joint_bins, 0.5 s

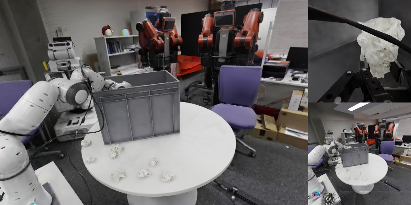R joints 7 52 14 -70 5 90 -111, 567 232 126, -55 9 -83, -67 -64 38, 40. Camera 63 -768 745, 64 65 -40, 69 -72 -7

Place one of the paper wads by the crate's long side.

128 130 128 130 127 126 128 0
